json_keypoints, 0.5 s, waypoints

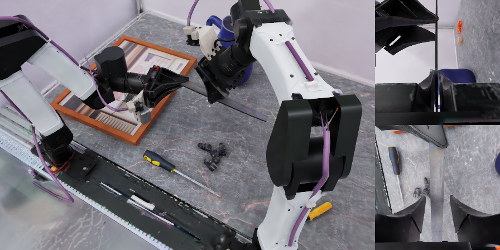R 280 -29 197, 2 57 -82, 100 -5 -1, 47. L 284 65 182, 29 -96 1, -3 -2 -100, 5. Camera -205 -227 716, 54 31 -78, 50 -87 0
{"right": {"points": [277.5, -97.6, 295.7, 246.5, -27.5, 197.5, 313.3, -30.7, 196.9]}, "left": {"points": [249.6, 179.4, 181.4, 283.7, 64.3, 169.4, 284.6, 64.7, 194.7]}}

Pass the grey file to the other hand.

{"right": {"points": [276.4, -111.4, 324.6, 244.3, -42.3, 226.0, 311.9, -45.4, 225.0]}, "left": {"points": [226.3, 221.4, 174.2, 283.1, 115.6, 165.6, 283.6, 116.1, 185.6]}}
